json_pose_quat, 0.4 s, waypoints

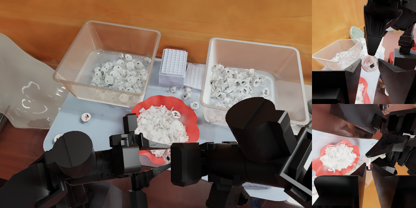R 139 64 236, 6 73 -69, -41 64 64, 10. L 137 87 220, 43 -88 -19, -90 -40 -18, 31. Camera 27 82 636, 48 13 -87, 26 -97 -1
{"right": {"position": [0.139, 0.064, 0.236], "rotation": [0.112, -0.181, 0.900, 0.381], "gripper": 0.010}, "left": {"position": [0.137, 0.087, 0.220], "rotation": [0.288, 0.613, -0.469, 0.567], "gripper": 0.031}}

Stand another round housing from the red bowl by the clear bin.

{"right": {"position": [0.137, 0.041, 0.271], "rotation": [0.112, -0.183, 0.900, 0.380], "gripper": 0.011}, "left": {"gripper": 0.028}}
